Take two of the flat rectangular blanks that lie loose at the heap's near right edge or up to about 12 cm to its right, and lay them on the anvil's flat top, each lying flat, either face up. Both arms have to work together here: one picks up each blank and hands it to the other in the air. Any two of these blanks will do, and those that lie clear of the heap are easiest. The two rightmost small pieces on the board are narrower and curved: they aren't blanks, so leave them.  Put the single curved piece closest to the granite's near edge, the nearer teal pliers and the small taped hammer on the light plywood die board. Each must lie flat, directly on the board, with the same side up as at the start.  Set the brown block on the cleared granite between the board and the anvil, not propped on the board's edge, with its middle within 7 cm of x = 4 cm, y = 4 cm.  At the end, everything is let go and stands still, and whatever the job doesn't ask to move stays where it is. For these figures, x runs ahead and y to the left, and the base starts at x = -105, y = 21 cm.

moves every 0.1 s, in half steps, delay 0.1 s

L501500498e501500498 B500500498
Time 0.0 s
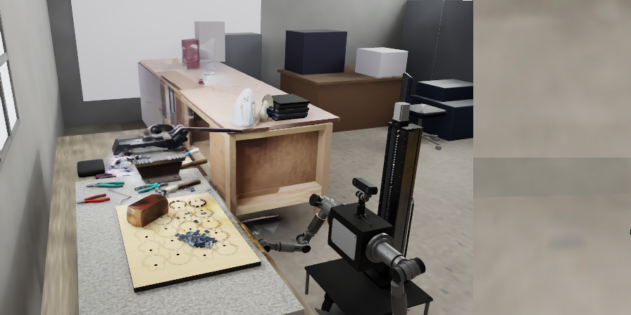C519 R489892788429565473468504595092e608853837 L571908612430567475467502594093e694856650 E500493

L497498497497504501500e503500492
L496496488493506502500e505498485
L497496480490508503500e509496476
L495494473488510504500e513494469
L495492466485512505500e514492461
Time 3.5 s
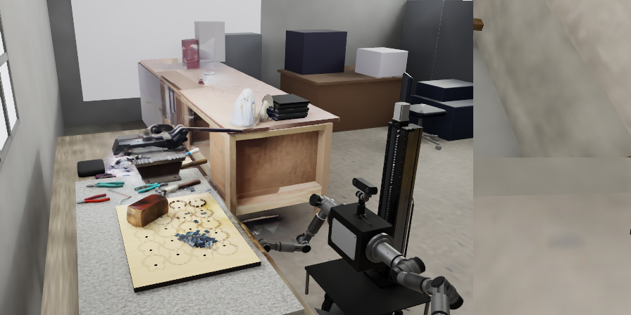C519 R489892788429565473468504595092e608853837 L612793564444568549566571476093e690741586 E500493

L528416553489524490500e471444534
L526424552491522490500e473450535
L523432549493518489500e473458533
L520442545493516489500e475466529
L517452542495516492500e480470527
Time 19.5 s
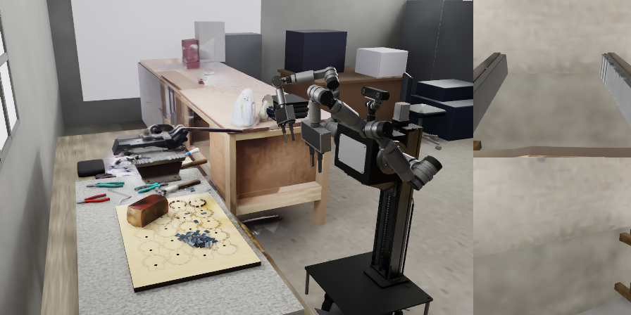C519 R572667800520592465526461412092e622579808 L578647649510599510532506406049e627607650 E500493

R504472501509498503500 L498486523498506493500
R504468501510498502500 L498482523498506495500
R504470501510498502500 L500482523499504496500
R504472501510498502500 L499482525499504496500
R504476501508498503500 L498486516
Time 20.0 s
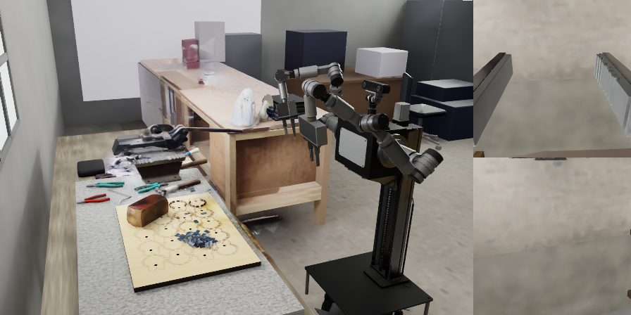C519 R573661800519594473529469409092e625574803 L578644654514599508529504404046e625603654 E500493

R504476501508498503500 L500488517499504496485
R502474501508498503500 L501488522500506494485
R502468501508500503500 L503482522499504496493
R501470503509500503500e517474500 L503484522499504496500
R501472503509498503500e516470502 L500486523499506496500
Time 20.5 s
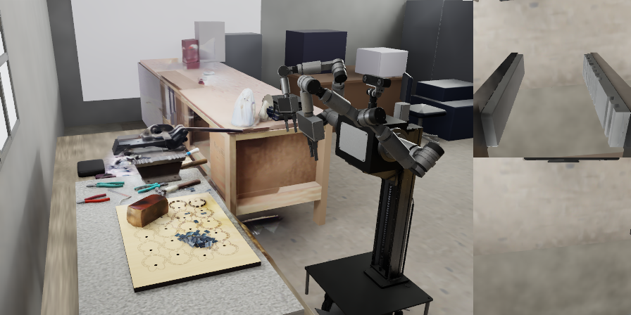C519 R574654801517597480531476408092e628568799 L578640660519598507525502403033e623598657 E500493

R502468501509498503500 L500484523499504496500
R502470501509498503500 L503484522499504496500
R501476503508498503500 L502486518
R501478503506500502500e512476507 L503488516501504496494
R500480500506500502500e513470511 L503490516499504496494e500476519
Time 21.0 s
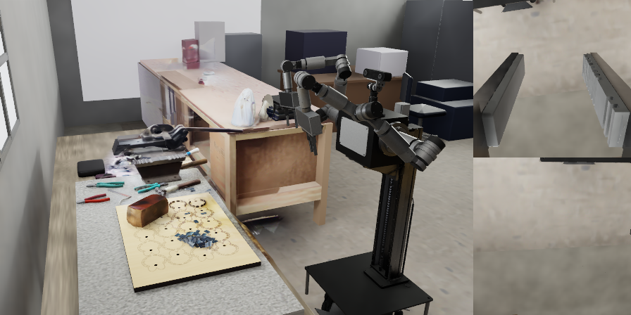C519 R575647801514598490533485407092e632562797 L579637666523597506521502402031e621593661 E500493

R500476500505498504500 L502488513e498488516
R500482500505498504500 L502490513499502497500
R500482500506500502500 L502492513501504496500
R499484502506500502500 L502492511
R499486502e508484518 L503492510499502497500
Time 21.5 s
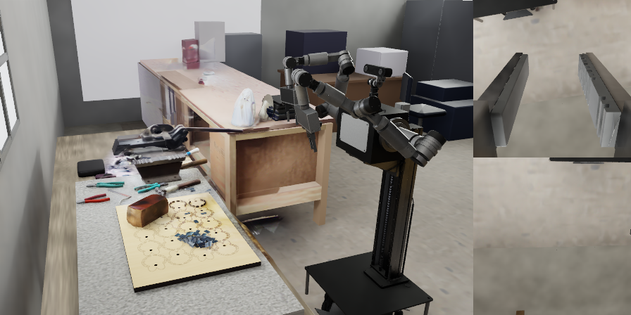C519 R575642801512599494534490406092e635558797 L579635669526597506518501402028e620591663 E500493

R502488501504500501500e506476524 L501494509
R500486500 L501494509
R500490500 L502496507501502498500
R500492500504500501500 L501496504
R500490500 L501494504
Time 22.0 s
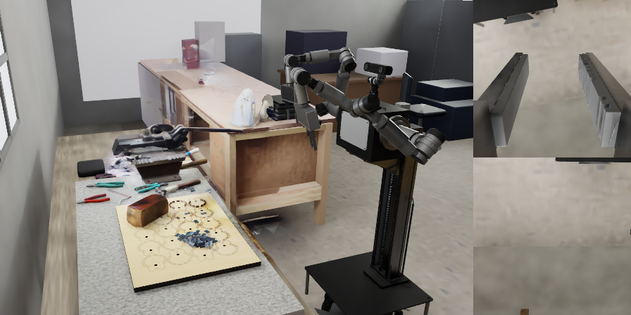C519 R575639801511599498534494406092e636554800 L580634672527596505516501401028e619590665 E500493

R499492502e505482517 L502494507501502498500
R499490502501500503500e505480521 L502494507
R500488500503498503500 L500494506
R500492500 L500496506499500497500
R500492500 L502496507
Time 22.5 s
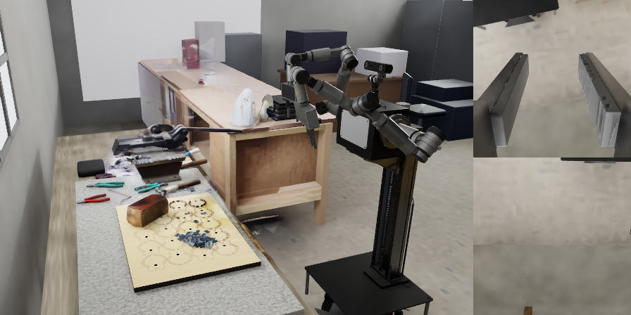C519 R575637802509600500535497406092e637552802 L580633674528596505515501401028e619589666 E500493

R500488500502500501500e501492515 L502494505
R502492501e502488518 L501496504500502500500
R500492500504500501500 L500496506
R499494502 L501496504
Re500492506
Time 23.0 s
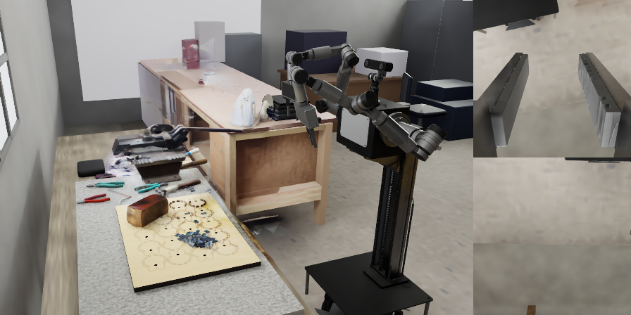C519 R575635802508600502535499406092e638550803 L580632675530595505514501401028e619588667 E500493

Re497492508
hold
hold
hold
E500792
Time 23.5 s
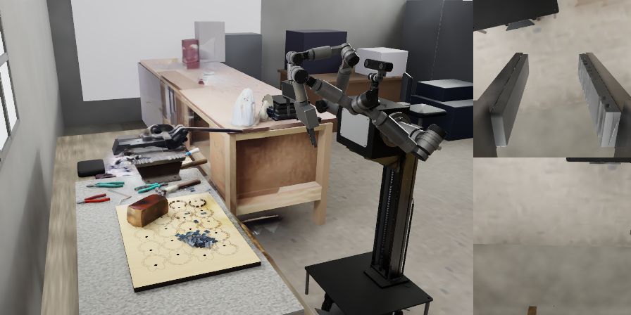C519 R575635802509600503535500406092e638550804 L580632675530595505514501401028e619588667 E500493

E500792
E500746
E500676
E500604
E500532
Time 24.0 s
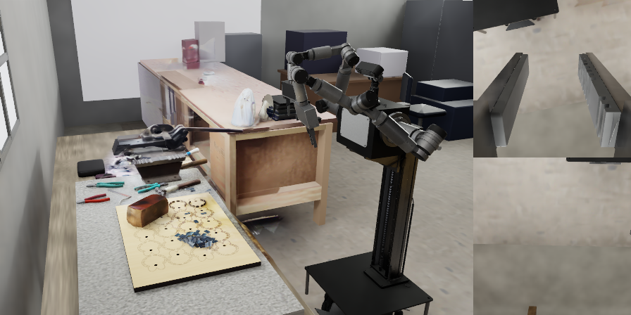C519 R575635802509600503535500406092e638550804 L580632675530595505514501401028e619588667 E500546

hold
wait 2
B505501500
B510502500
B514503500
B517504500
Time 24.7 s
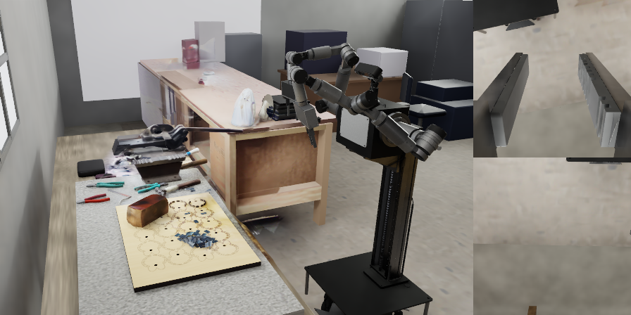C519 R574635801509600503535500406092e637550803 L579632675530595505514501401028e618588667 E500551

B518505500
B518505500
B518505500
B518504500
B518504500
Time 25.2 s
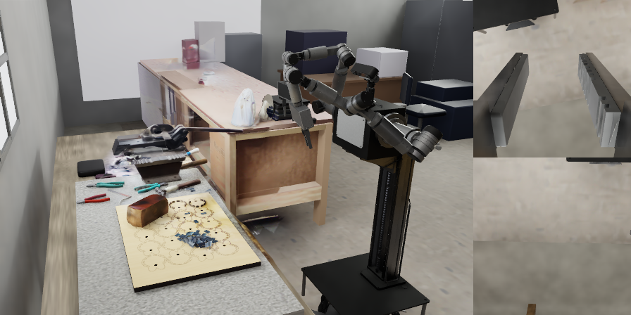C519 R569635798509600503535500406092e632550800 L574632671530595505514501401028e612588663 E500551

B518504500
B518505500
B518505500
B518505500
B518505500
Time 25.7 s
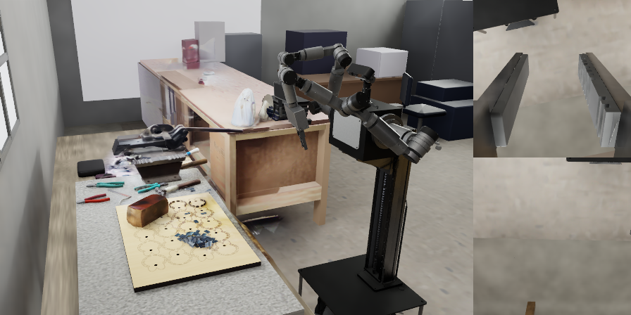C519 R564635795509600503535500406092e627550797 L569632668530595505514501401028e608588660 E500551

B518505500
B518504500
B518504500
B518504500
B518505500
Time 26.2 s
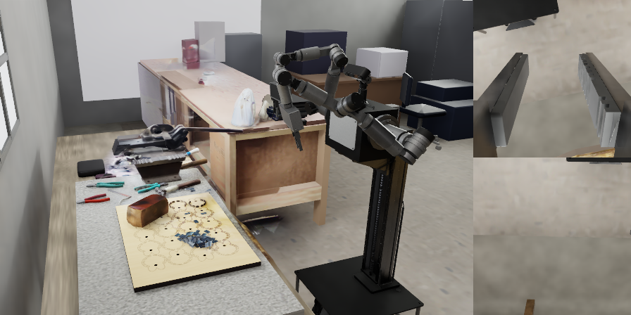C519 R558635791509600503535500406092e621550793 L563632665530595505514501401028e602588657 E500551

B517505500
B517505500
B518505500
B518505500
B518504500
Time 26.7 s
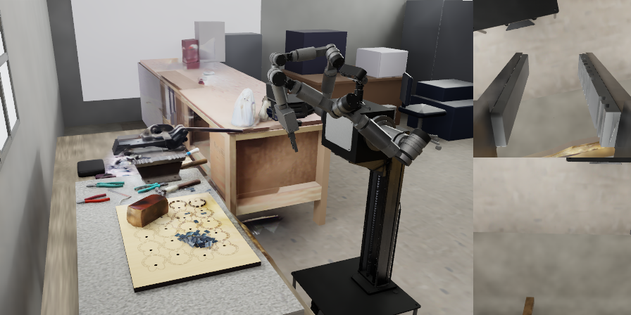C519 R553635788509600503535500406092e616550790 L558632661530595505514501401028e596588653 E500551

B518504500
B518504500
B518505500
B518505500
B518505500
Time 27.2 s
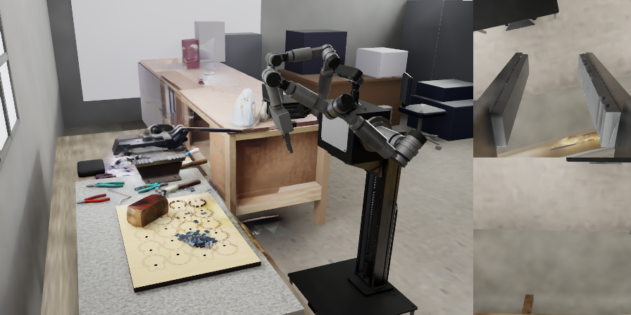C519 R547635785509600503535500406092e610550786 L553632658530595505514501401028e591588650 E500551

B518505500
B518505500
B518505500
B518504500
B518504500
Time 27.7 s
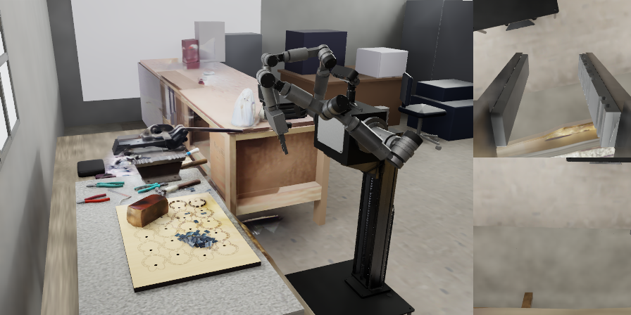C519 R542635781509600503535500406092e605550783 L547632655530595505514501401028e586588646 E500551

B518504500
B518505500
B518505500
B518505500
B518505500
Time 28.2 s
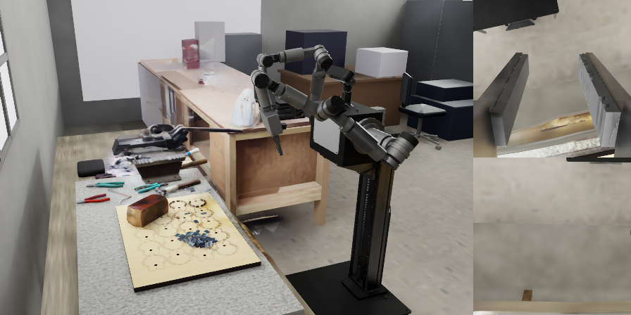C519 R537635778509600503535500406092e600550780 L542632651530595505514501401028e580588643 E500551

B518504500
B517504500
B517504500
B517505500
B518505500
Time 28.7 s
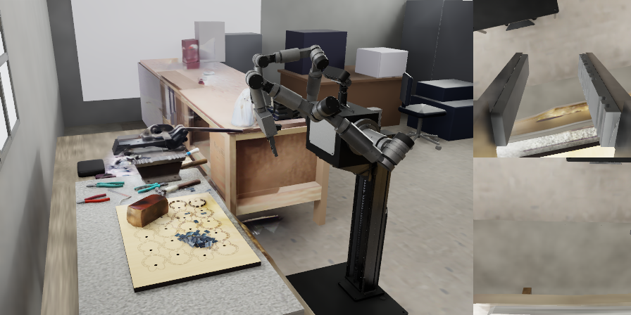C519 R531635775509600503535500406092e594550776 L537632648530595505514501401028e575588640 E500551

B518505500
B518505500
B518504500
B518504500
B518504500
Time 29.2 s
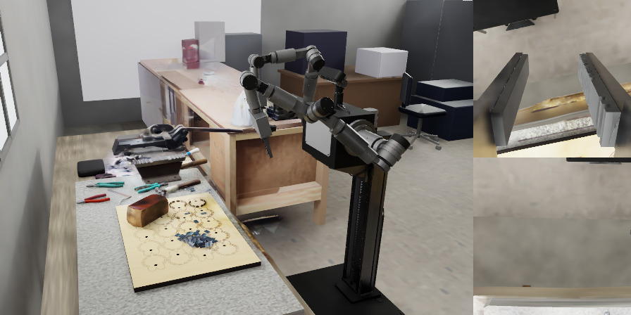C519 R526635771509600503535500406092e589550773 L531632645530595505514501401028e570588636 E500551

B518505500
B518505500
B518505500
B518505500
B518505500
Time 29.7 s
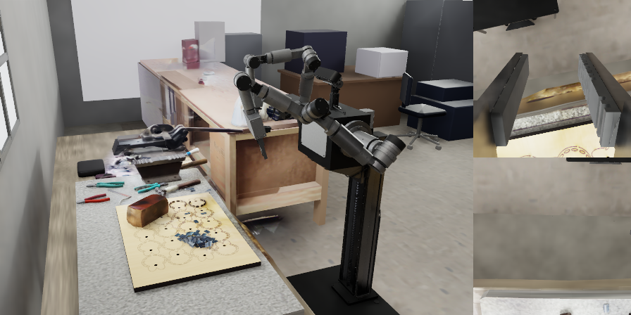C519 R521635768509600503535500406092e584550770 L526632641530595505514501401028e564588633 E500551

B518505500
B518504500
B518504500
B518504500
B518505500
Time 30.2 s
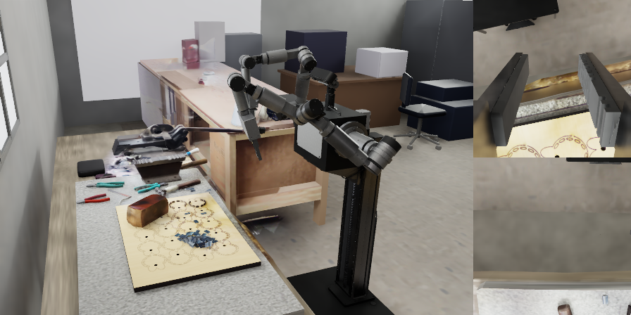C519 R515635764509600503535500406092e578550766 L521632638530595505514501401028e559588630 E500551

B518505500
B518505500
B518505500
B518504500
B518504499
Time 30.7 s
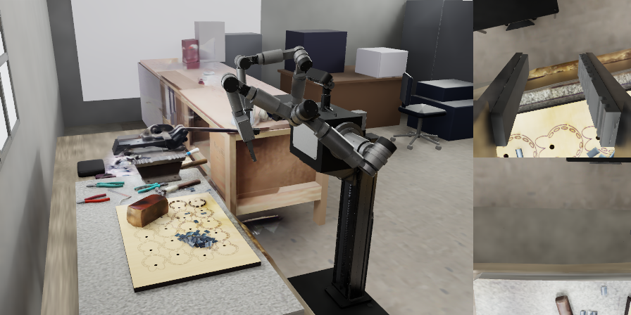C519 R510635761509600503535500406092e573550763 L515632634530595505514501401028e554588626 E500551

B518504500
B518505500
B518505500
B518505500
B518505500
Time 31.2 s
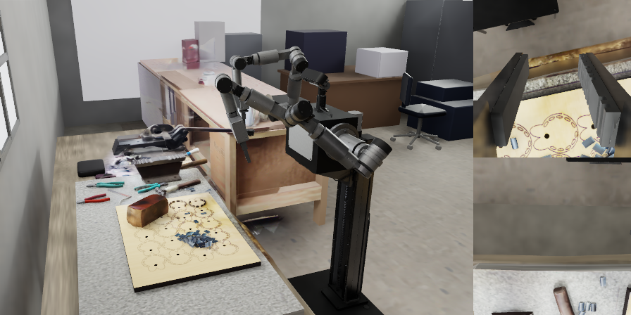C519 R505635758509600503535500406092e568550759 L510632631530595505514501401028e548588623 E500551

B517505500
B517505500
B517504500
B518504500
B518504500
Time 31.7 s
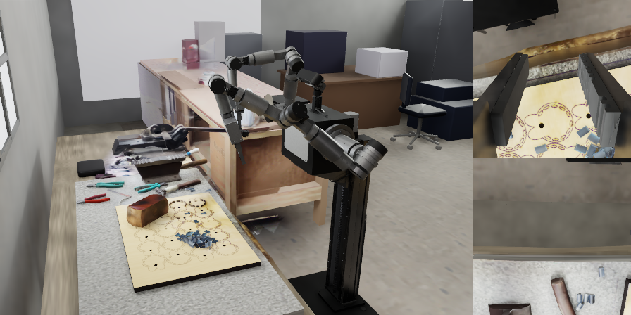C519 R499635754509600503535500406092e562550756 L505632628530595505514501401028e543588619 E500551

B518505500
B518505500
B518505500
B518505500
B518504500
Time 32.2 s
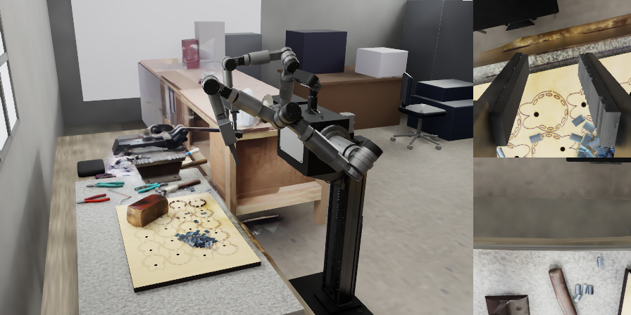C519 R494635751509600503535500406092e557550753 L499632624530595505514501401028e538588616 E500551

B518504500
B518504500
B518505500
B518505500
B518505500
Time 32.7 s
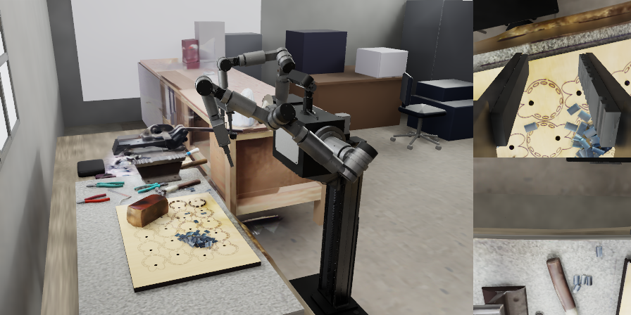C519 R489635748509600503535500406092e552550749 L494632621530595505514501401028e532588613 E500551

B518505500
B518505500
B518505500
B518504500
B518504500
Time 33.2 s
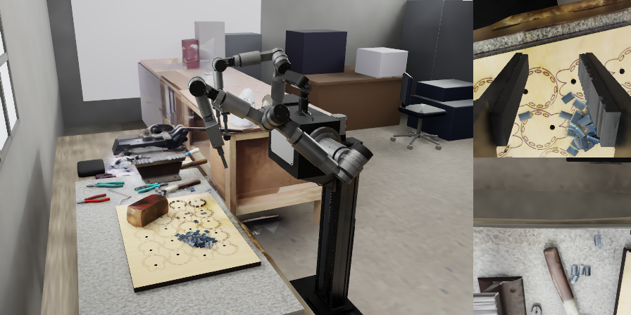C519 R483635744509600503535500406092e546550746 L489632617530595505514501401028e527588609 E500551

B518504500
B518505500
B518505500
B518505500
B518505500
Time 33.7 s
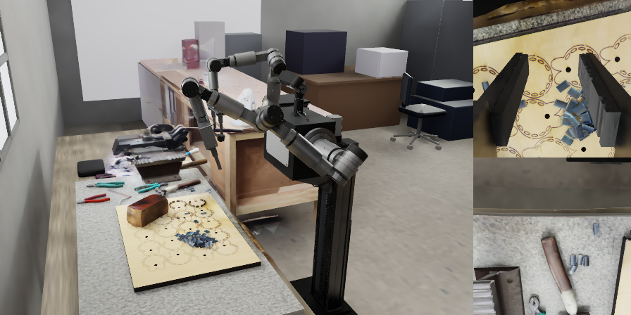C519 R478635741509600503535500406092e541550743 L483632614530595505514501401028e521588606 E500551

B518504500
B518504500
B518504500
B518505500
B517505500
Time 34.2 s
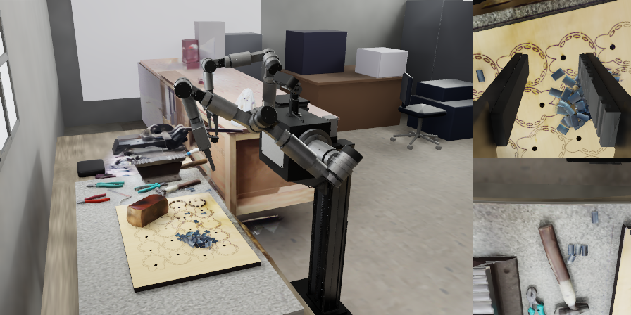C519 R473635738509600503535500406092e536550740 L478632611530595505514501401028e517588603 E500551

B517505500
B518505500
B518505500
B518505500
B518504500
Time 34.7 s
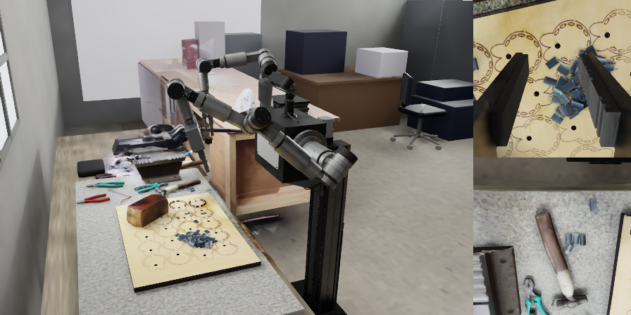C519 R467635734509600503535500406092e530550736 L473632607530595505514501401028e511588599 E500551

B518504500
B518504500
B518505500
B518505500
B518505500
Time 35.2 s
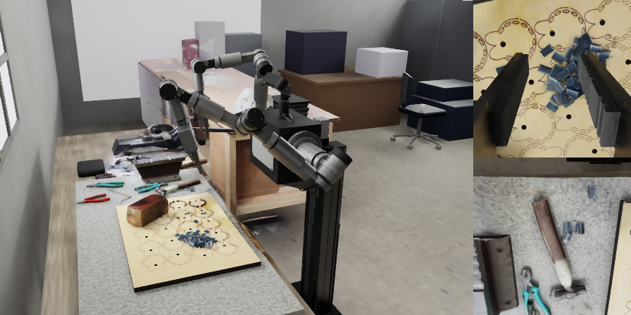C519 R462635731509600503535500406092e525550732 L467632604530595505514501401028e505588596 E500551

B518505500
B518504500
B518504500
B518504500
B518505500
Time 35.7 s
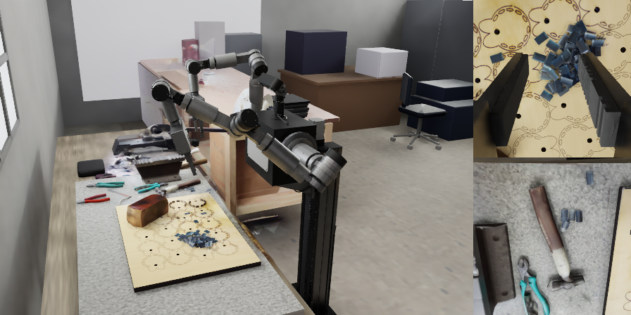C519 R457635728509600503535500406092e520550729 L462632601530595505514501401028e501588593 E500551

B518505500
B518505500
B518505500
B513503500
B508502500
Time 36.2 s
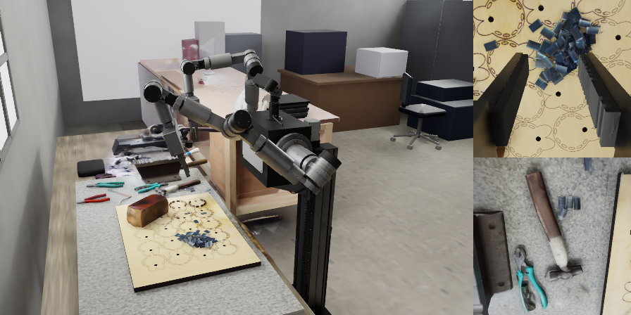C519 R451635724509600503535500406092e515550726 L457632597530595505514501401028e495588589 E500551

hold
hold
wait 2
L497502501e500498500
L489510500504500501500e502496501
L479520499507502505500e504492499
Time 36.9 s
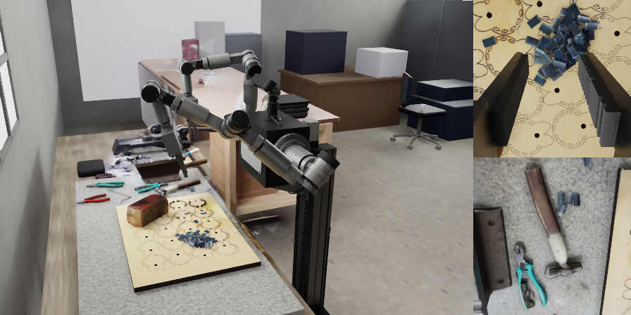C519 R450635723509600503535500406092e513550725 L455633597529595505514501401028e494588589 E500551

L473532499506504506500e507488498
L471544498506504506500e507490498
L473556499507508505500e506490496
L477568500505514504500e508488496
L483576505504518506500e510484497
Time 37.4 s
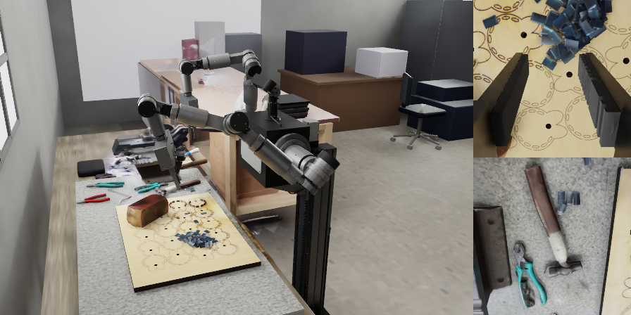C519 R450635723508600503535500406092e513550725 L448645597525596509508508401028e495585589 E500551

L492584510502526505500e512482496
L503586516501534504500e510488495
L508588524500540506500e510486495
L518584534499546508500e513484494
L523576542498554510500e513484492
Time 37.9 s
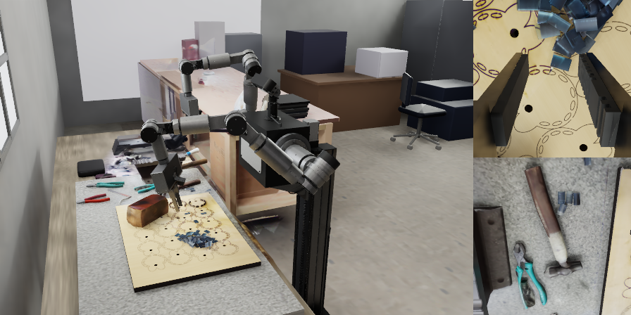C519 R450635723508600503535500406092e513549725 L447666601523597505482509402028e498582588 E500551

L525566549500558513500e512486491
L526556558503560514500e511486493
L526544565505560515500e511488493
L525534566505556515500e509490493
L524524564507548515500e507490492
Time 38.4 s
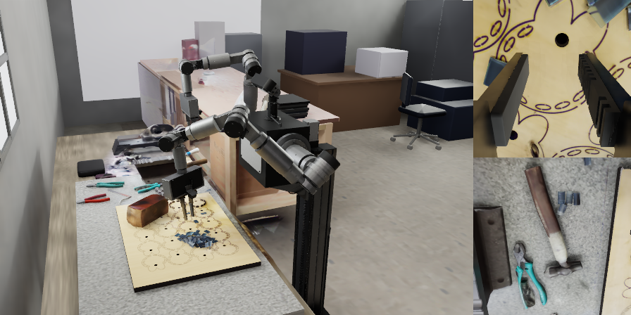C519 R450635723508600503535500406092e513549725 L455685617510599497428505430028e501577585 E500551

L523514555508540513500e507490492
L517506542505530508500e506494496
L508502524502518505500e502498501
L504500508501508503500e500498500
hold
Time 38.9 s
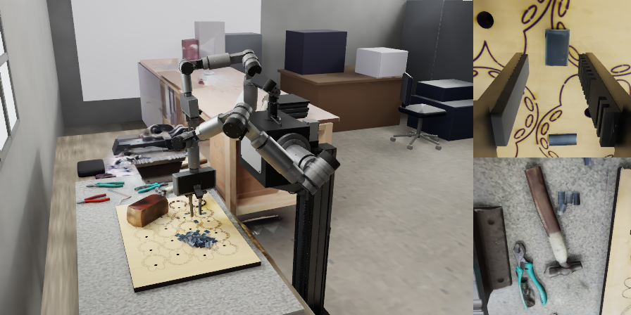C519 R450635723508600503535500406092e513549725 L460688628501600501411501454028e503576584 E500551

hold
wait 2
L500504500
L498510499
L499510497
L501508498
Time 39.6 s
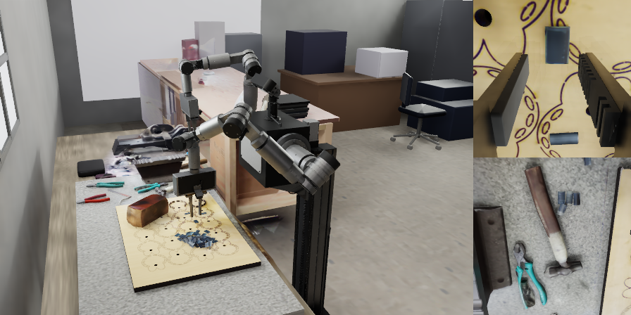C519 R450635723508600503535500406092e513549725 L459689629500600501411500454028e502576584 E500551

Re498492518 L500508500
Re497490520 L500506500
L500506500
L498508499
L499508497
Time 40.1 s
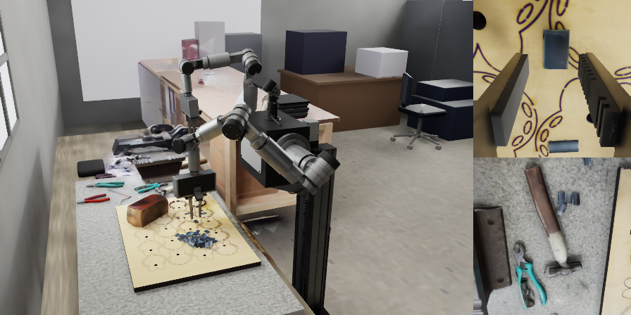C519 R450635723508600503535500406092e513549727 L459691629500600501411500454028e502577584 E500551

L501506498
L500506500
L500506500
Re496494516 L500506500
Re496492516 L499508497
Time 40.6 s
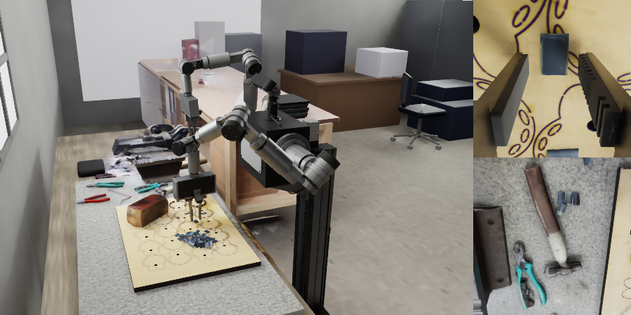C519 R450635723508600503535500406092e513548727 L459693628500600501411500455028e501578584 E500551

L499504497
hold
hold
hold
hold
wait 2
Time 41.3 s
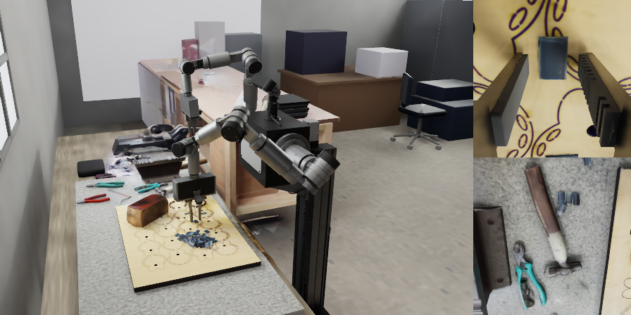C519 R450635723508600503535500406092e512548729 L459694628500600501411500454028e501578584 E500551

hold
L500504500
L502506501
L502506501
L500508500
L500504500
hold
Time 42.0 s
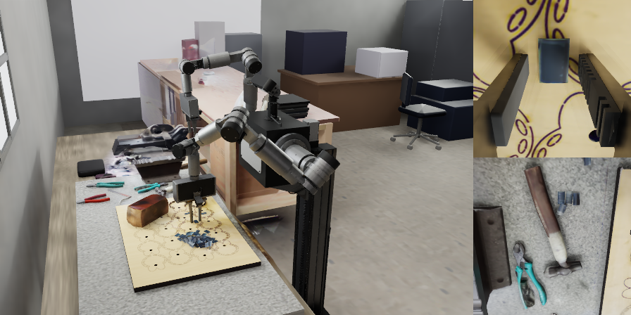C519 R450635723508600503535500406092e512548729 L459695628500600501411500455028e500579584 E500551

R500500500500500500494 L500502500500498500494
R500498500500500500494 L498502499500498500494
R500498500500500500488 L498500499500500500494
R500500500500500500488 L503502497498500499488
R500500500500500500488 L500500500500500500488
R500500500500500500488 L500500500500500500490
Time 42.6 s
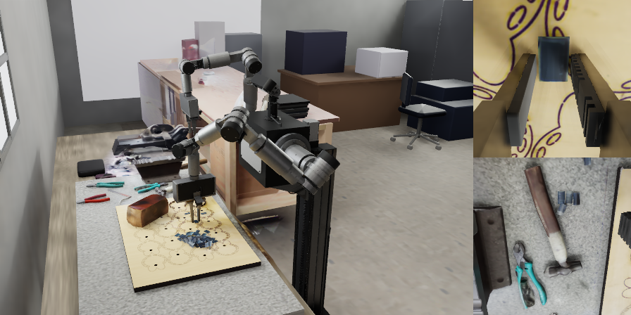C519 R450635723508600503535500406077e512548730 L459695628500600501411500454018e500579584 E500551

R500500500500500500488 L501496498500500500492
R500498500500500500488 L501492498500500500492
R500498500500500500488e498496512 L500492500500500500495
R500500500500500500488e498496512 L500492500500500500495
R500500500498500499488 L500492500500500500504
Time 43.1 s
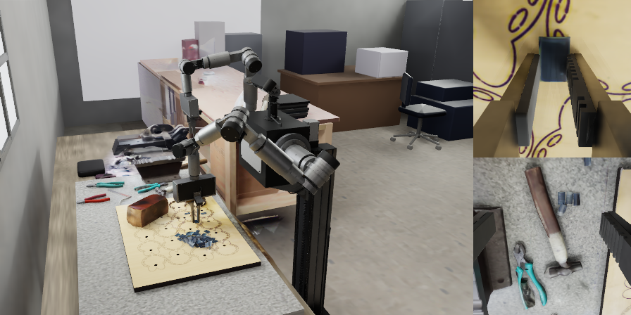C519 R450635723508600503535500406056e512547730 L459695628500600501411500454015e500578584 E500551

R500500500500500500488 L500492500
R500500500500500500488 L500490500
R500498500500500500490 L500490500
R500498500500500500494 L500492500
L498492499
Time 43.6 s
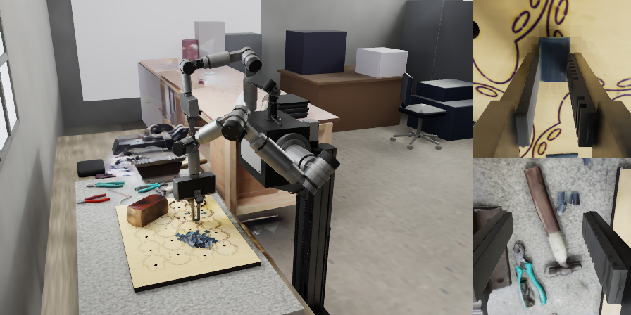C519 R450635723508600502535499406038e512547731 L459693628500600501411500454015e501577584 E500551

L500492500
L500492500
L500494500
hold
hold
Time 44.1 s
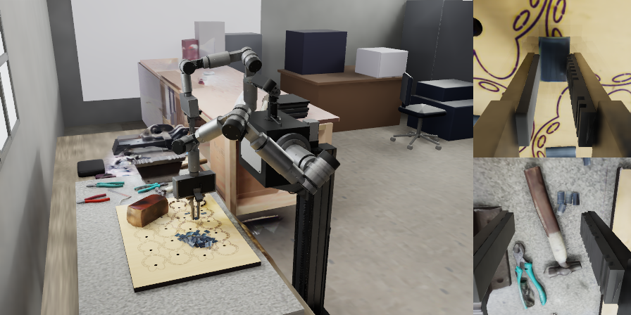C519 R450635723508600502535499406037e512547731 L459691628500600501411500454015e502577584 E500551

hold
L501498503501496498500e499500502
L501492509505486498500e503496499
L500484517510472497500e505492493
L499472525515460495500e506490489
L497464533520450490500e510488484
